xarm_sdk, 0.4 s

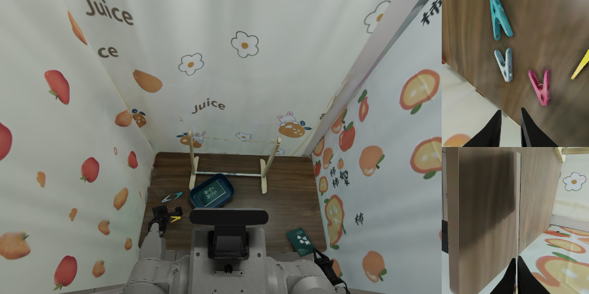R 131 -444 68, 86 18 -48, 46 12 88, 2. L 317 336 93, 56 15 -82, -79 -22 -58, 18. Camera 45 13 1304, 47 2 -88, 2 -100 -1
right.set_servo_cartesian([131.1, -443.7, 68.0, 118.5, 0.8, 102.5])
right.set_gripper_position(16)
left.set_servo_cartesian([317.3, 335.8, 93.3, -144.7, -0.4, -74.6])
left.set_gripper_position(175)

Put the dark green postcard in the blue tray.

right.set_servo_cartesian([193.0, -398.4, 151.8, 128.8, 0.4, 104.7])
right.set_gripper_position(0)
left.set_gripper_position(180)
